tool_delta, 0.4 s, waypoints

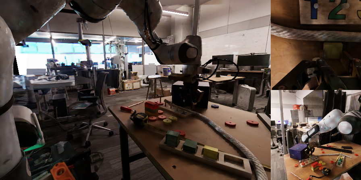R 279 231 673, 0 100 1, -52 -1 85, 31. Camera 255, -1 20 98, 100 3 0

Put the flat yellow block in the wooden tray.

R508487395501501507469
